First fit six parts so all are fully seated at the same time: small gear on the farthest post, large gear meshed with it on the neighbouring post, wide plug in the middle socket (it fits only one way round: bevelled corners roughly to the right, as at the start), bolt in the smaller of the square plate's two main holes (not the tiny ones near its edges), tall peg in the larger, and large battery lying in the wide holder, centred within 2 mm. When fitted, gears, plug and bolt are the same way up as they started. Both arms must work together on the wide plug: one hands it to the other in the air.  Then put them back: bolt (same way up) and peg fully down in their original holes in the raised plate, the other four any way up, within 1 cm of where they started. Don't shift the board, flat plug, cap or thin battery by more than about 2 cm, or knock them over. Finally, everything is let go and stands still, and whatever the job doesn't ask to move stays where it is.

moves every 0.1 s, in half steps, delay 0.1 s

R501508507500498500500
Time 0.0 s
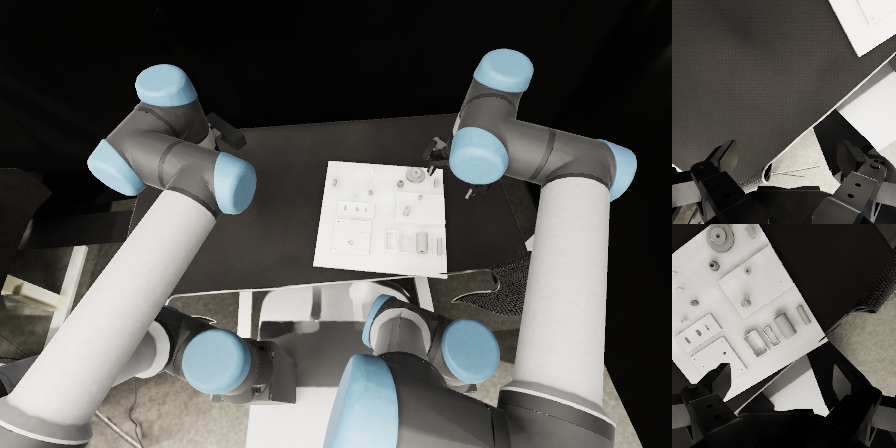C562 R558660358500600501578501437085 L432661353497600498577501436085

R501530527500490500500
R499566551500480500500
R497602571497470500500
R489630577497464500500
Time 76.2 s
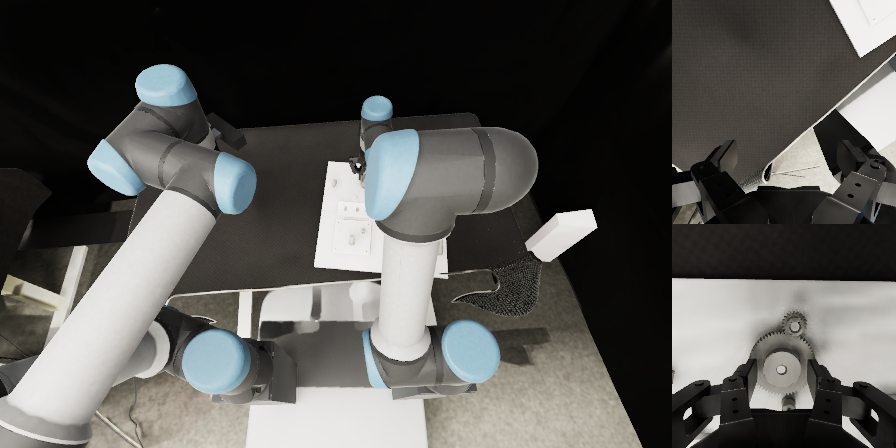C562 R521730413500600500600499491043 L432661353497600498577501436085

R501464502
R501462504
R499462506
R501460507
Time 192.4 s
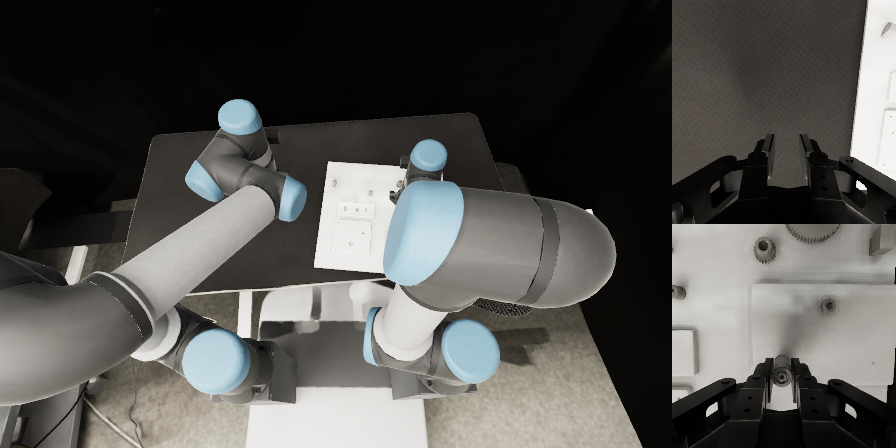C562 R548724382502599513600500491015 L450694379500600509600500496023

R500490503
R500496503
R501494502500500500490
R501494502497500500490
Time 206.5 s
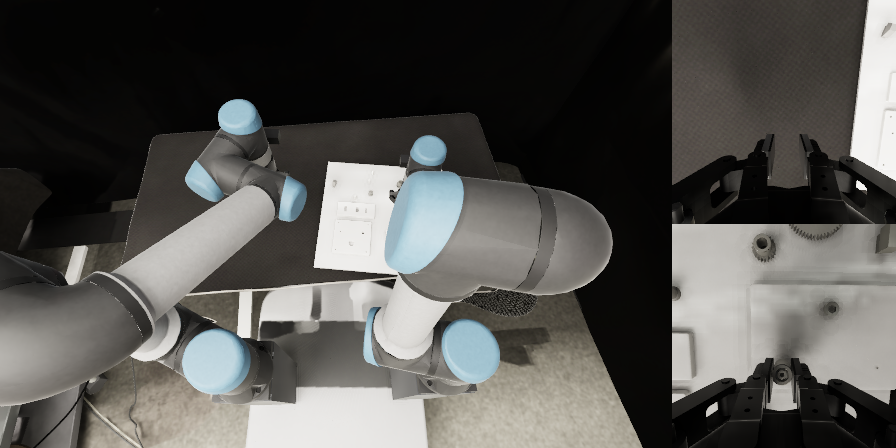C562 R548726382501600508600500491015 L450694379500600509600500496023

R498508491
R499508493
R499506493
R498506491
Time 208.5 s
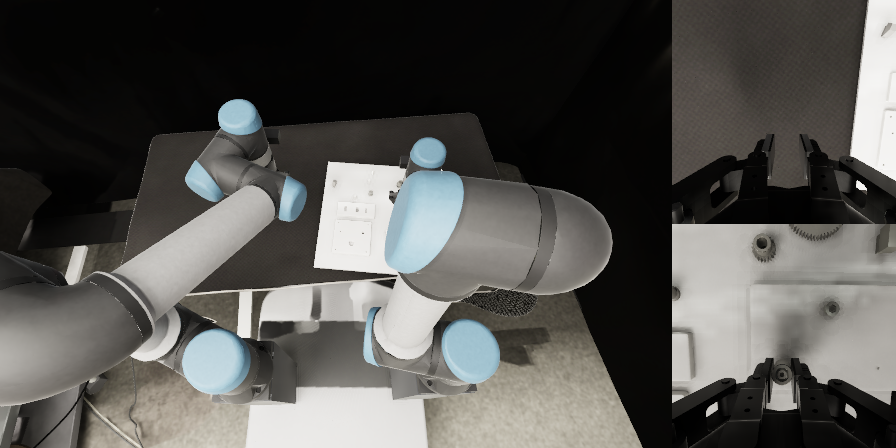C562 R548726382501600510600500491015 L450694379500600509600500496023

R500502497507500499490
R500500497509500498490
R500500497506500498490
R500500497506500501490
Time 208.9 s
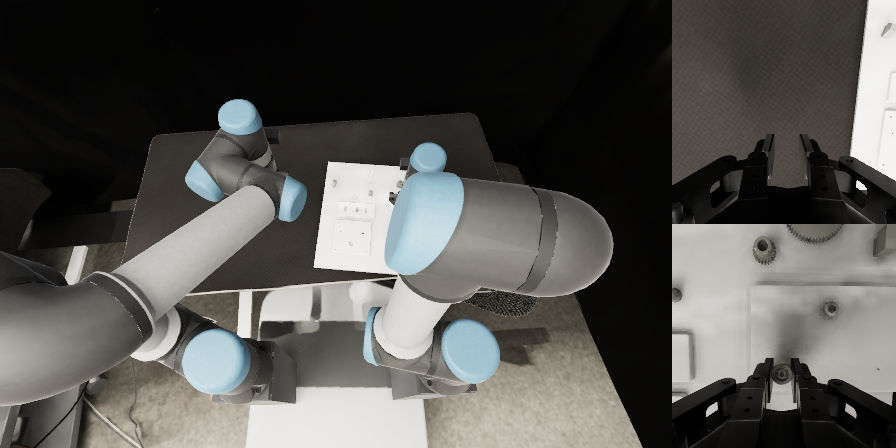C562 R548726382502599514600500491015 L450694379500600509600500496023

R500500497507500499490
R500500497507500499490
R500500497507500499490
R500500497507500499490
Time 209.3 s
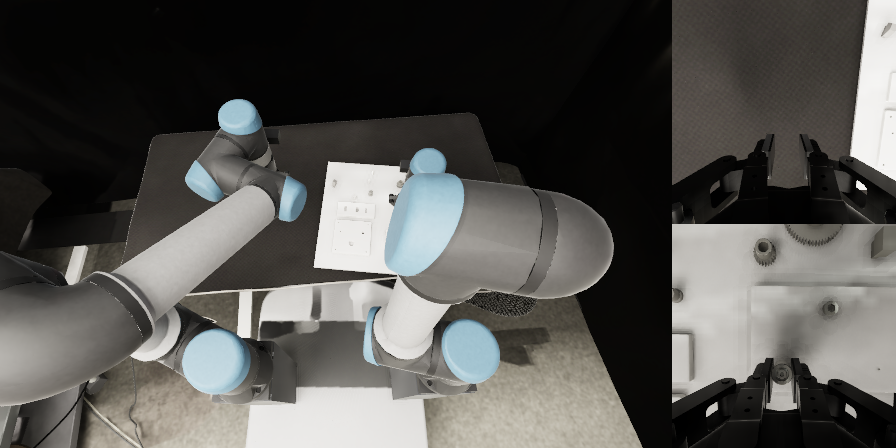C562 R548726382502598518600500491015 L450694379500600509600500496023

R500500497507500499490
R500502497507500499490
R500502497507500499490
R500502497507500499490
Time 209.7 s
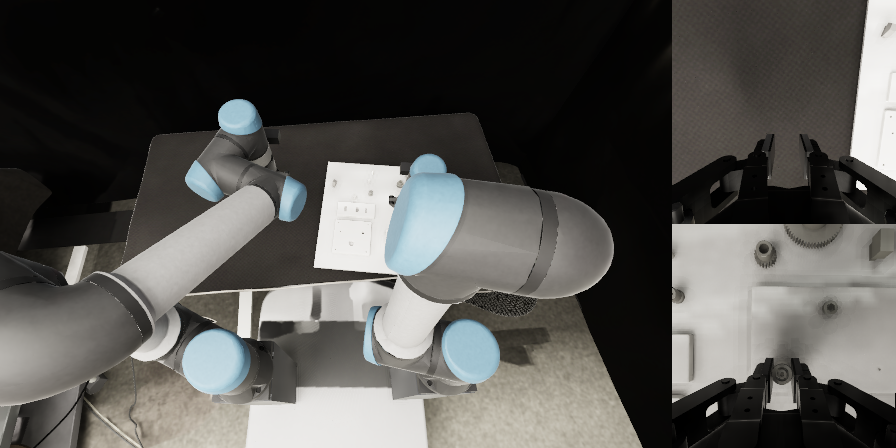C562 R548727382502597523600500491015 L450694379500600509600500496023

R500502497507500499490
hold
hold
hold
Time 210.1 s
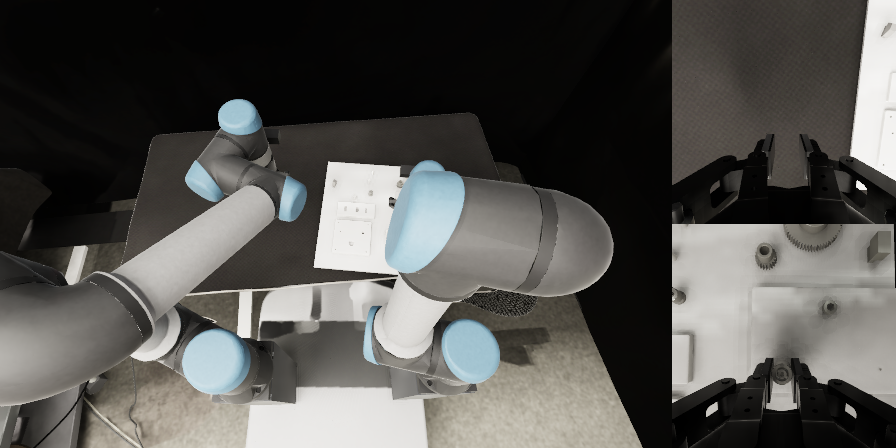C562 R548727382502596527600500491015 L450694379500600509600500496023

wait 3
R502502499
R500504497
R500506497
R500506497
R499504498
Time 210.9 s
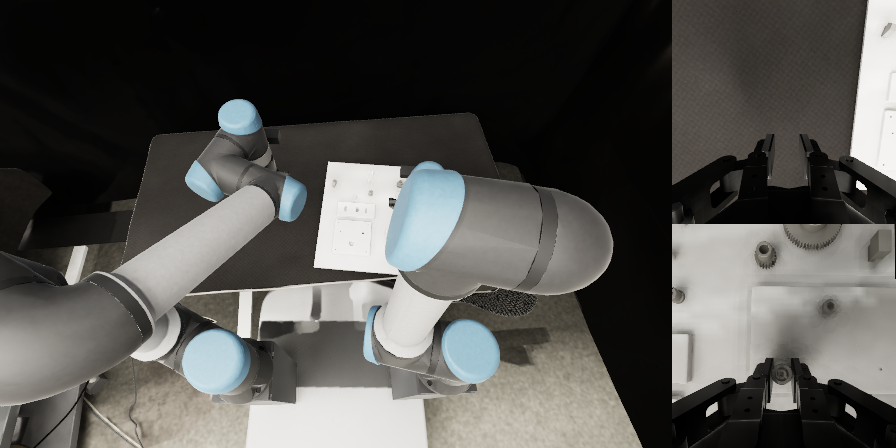C562 R548727381502596527600500491015 L450694379500600509600500496023

R499502498
R500502497
hold
R502502499499500498514
R500502500499500498511
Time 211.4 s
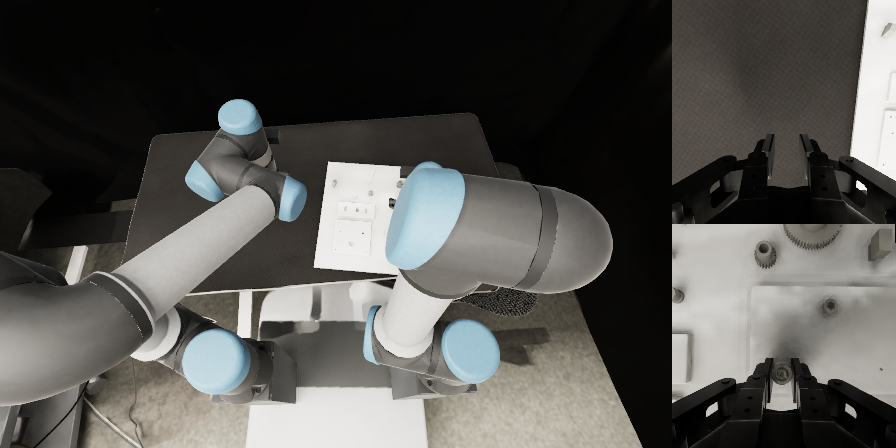C562 R548727381502596527600500491015 L450694379500600509600500496023

R499502498499500498511
hold
R500488500500500500518
R500474500500500500518
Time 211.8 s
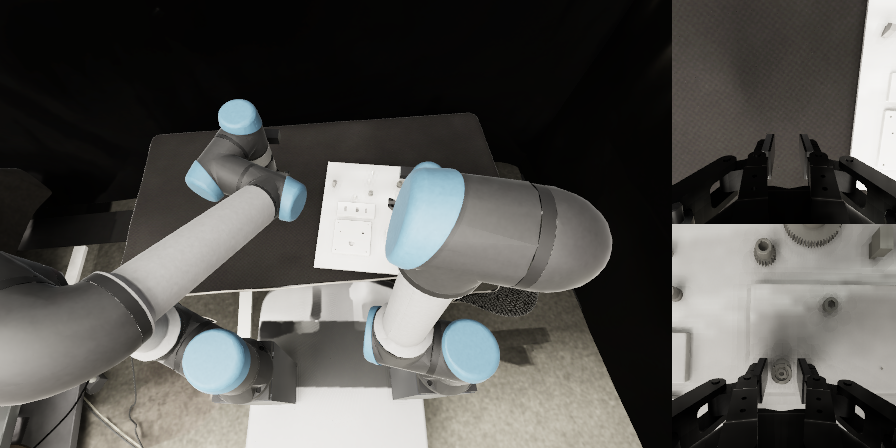C562 R548728381503596526600500491027 L450694379500600509600500496023

R500464503500500500518
R500464503500500500505
R501464504
R501462504
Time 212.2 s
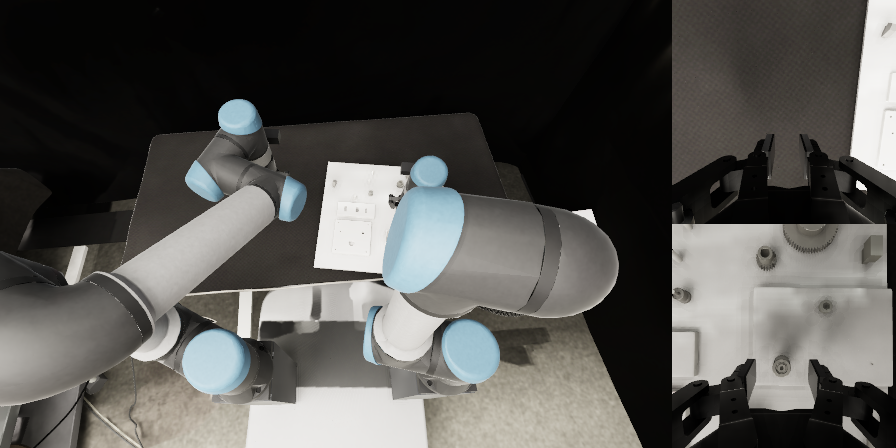C562 R548722380503597525600500491045 L450694379500600509600500496023

R499466506
R499478506
R499488506
R501494504
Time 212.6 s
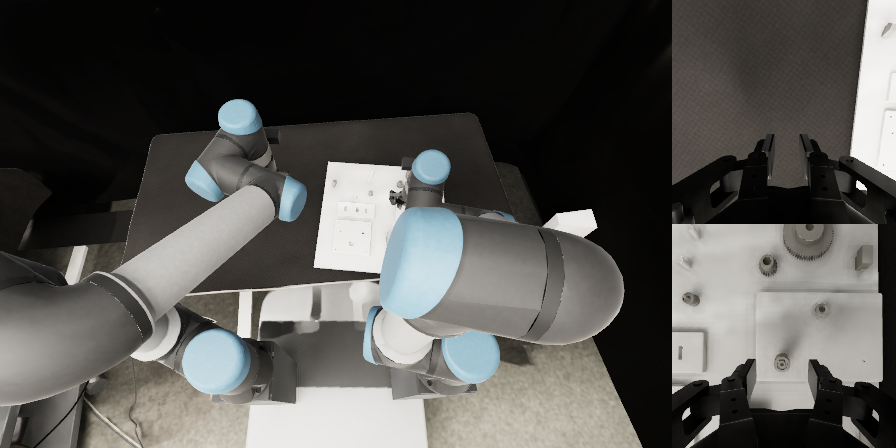C562 R548718381503597525600500491045 L450694379500600509600500496023

R501494504
R501494504
R501494504
R500496503
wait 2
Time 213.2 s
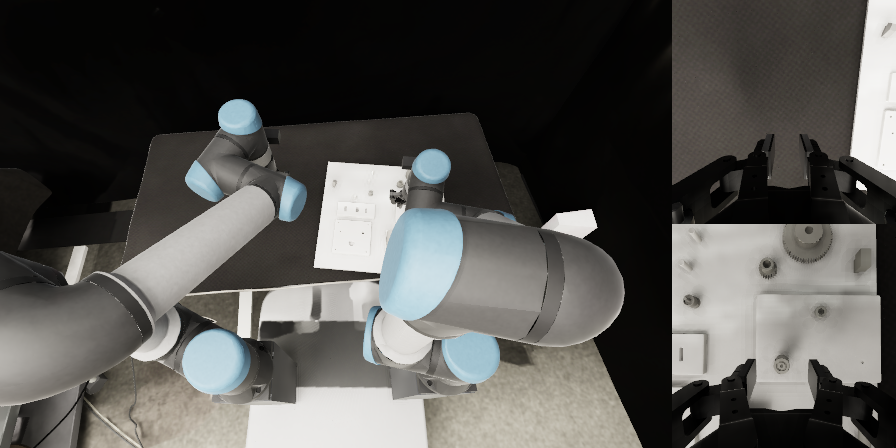C562 R548718381503597526600500491045 L450694379500600509600500496023

R491504489496500501500
R471514457485500504500
R448524417472500504500
R435526388462500504500
R441522386463500501500
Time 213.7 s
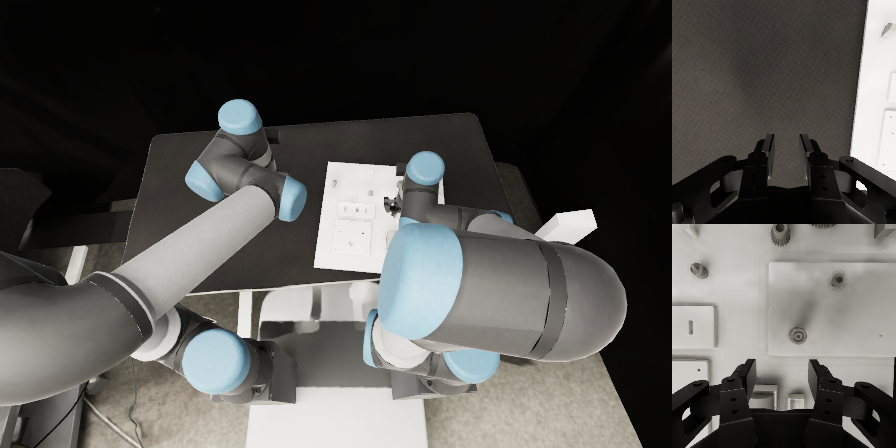C562 R542720372501599515600501491045 L450694379500600509600500496023

R462516416473500501500
R482508458487500500500
R496504485
R499502496
